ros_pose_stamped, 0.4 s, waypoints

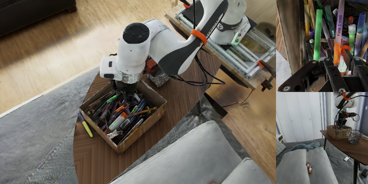R 683 55 98, 16 -1 -99, -5 100 -2, 28. Camera 961 436 1075, -31 -34 -89, -75 66 1
pose: {position: {x: 0.6829, y: 0.0553, z: 0.0983}, orientation: {x: -0.027, y: 0.996, z: -0.009, w: 0.081}}
gripper: {position: 0.0280}

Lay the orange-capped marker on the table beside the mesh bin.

pose: {position: {x: 0.6893, y: 0.0601, z: 0.0642}, orientation: {x: -0.011, y: 0.996, z: 0.000, w: 0.091}}
gripper: {position: 0.0286}
